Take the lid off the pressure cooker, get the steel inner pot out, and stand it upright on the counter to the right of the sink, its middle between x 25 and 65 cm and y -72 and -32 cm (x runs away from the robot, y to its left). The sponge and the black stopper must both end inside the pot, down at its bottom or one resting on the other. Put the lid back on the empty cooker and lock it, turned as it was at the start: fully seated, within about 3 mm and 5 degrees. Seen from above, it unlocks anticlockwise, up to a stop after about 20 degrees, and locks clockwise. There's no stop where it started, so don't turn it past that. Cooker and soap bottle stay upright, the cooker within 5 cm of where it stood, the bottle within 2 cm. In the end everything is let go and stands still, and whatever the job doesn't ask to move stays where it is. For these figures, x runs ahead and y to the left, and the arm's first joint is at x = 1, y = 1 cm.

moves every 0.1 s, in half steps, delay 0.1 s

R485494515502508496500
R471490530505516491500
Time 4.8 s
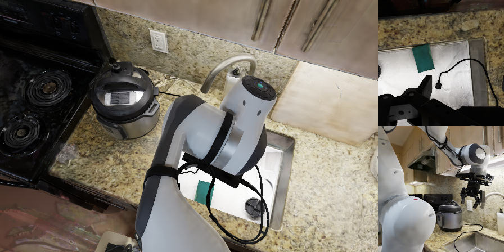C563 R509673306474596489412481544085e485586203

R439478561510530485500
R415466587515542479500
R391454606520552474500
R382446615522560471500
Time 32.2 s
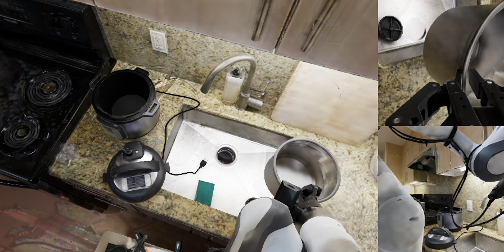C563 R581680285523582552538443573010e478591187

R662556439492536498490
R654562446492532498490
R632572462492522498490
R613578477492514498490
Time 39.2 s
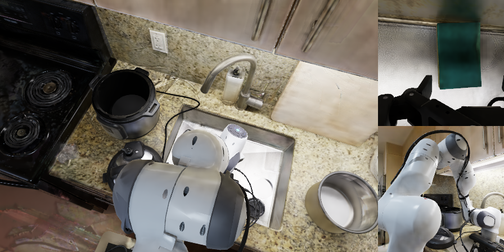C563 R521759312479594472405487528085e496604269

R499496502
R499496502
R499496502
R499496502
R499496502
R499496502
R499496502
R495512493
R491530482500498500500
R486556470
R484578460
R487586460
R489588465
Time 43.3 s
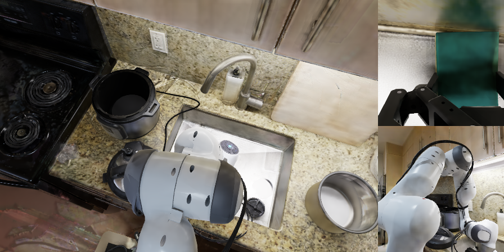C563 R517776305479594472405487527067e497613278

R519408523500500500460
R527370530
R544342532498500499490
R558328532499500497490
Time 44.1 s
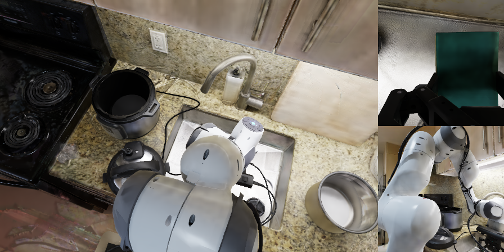C563 R533743315481596478404486524067e499597259

R631364503503502490490
R633366503503502490490
R635366504502498492490
R635366504502498492490
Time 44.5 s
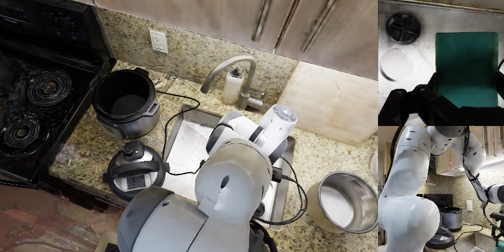C563 R553723317485597484404489526067e502593250

R637368505503496490490
R639368506503496490490
R643378493501496489490
R650388480501498489490
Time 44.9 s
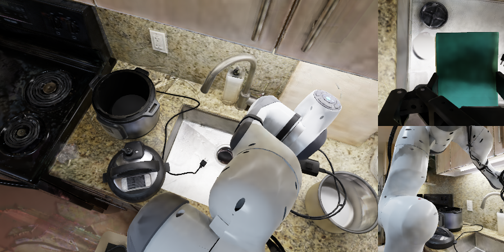C563 R570706319488599489404491525067e504591246

R658416451501498489490
R663442429501498489490
R663472406500498491490
R657492396499498493490
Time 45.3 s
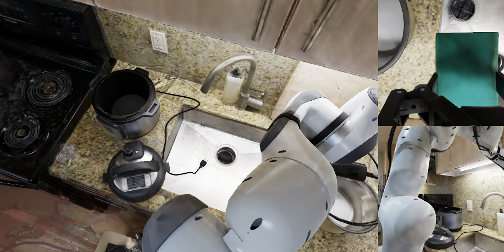C563 R593691315493600496403494524067e508592244

R647502398501498494490
R641506406502498492490
R626506426502498492490
R613506439502498492490
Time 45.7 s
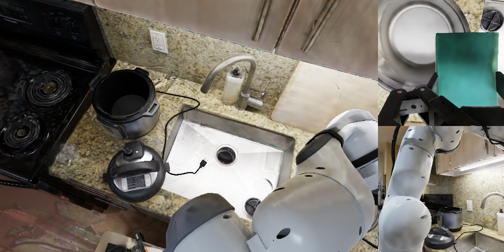C563 R616689295496600499403497523067e515593244

R588504460501498494490
R570504473501498494490
R548504491
R531502500
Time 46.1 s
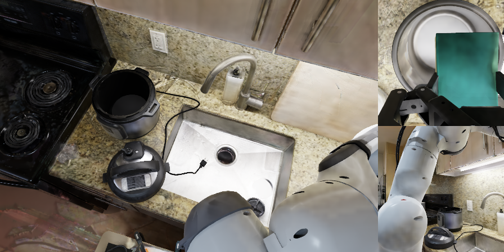C563 R628689287498600501403498523067e519596245

R521502507
R519502507
R517502506
R515502506
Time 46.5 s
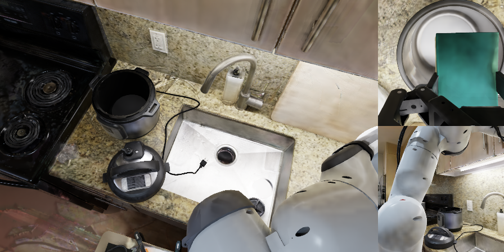C563 R629689287499600501403498522067e520596245

R513502505
R510502503
R506500501
hold
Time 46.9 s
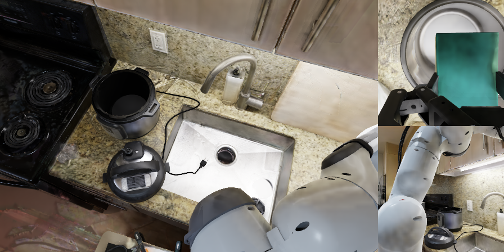C563 R631690287500600500402500522067e521597247

hold
hold
R496498500
R496500500
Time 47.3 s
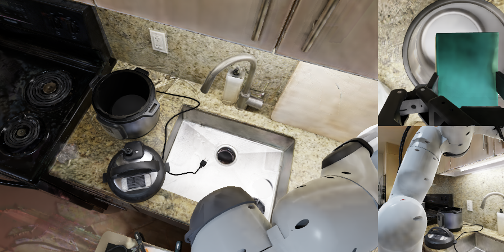C563 R631690287500600500403500522067e521597247

R496500500
R496500498
R496500498
R496500498
R496500498
R497522496
R498544495
R499584493
R501616494
R500640496
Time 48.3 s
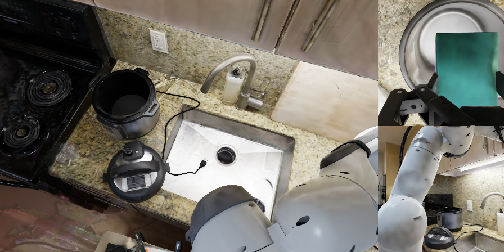C563 R631693287500600500403500523067e521598248

R501650498
R501644498
R503634499
R503608499
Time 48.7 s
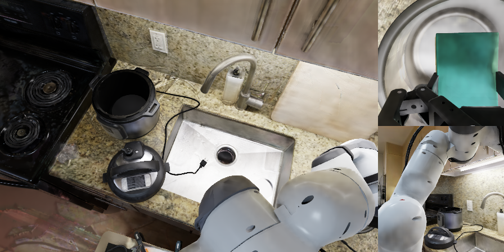C563 R631716287500600499403500523067e526603254

R504588500
R504562502
R504546502
R501528503
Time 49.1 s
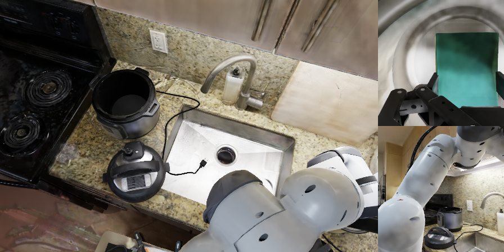C563 R631729286500600499403500523067e530608258

R501516503
R500510504
R500506504
R500506504
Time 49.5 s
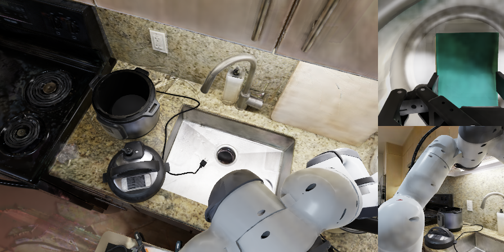C563 R631731286500600499403500523067e531609258

R499506502
hold
hold
hold
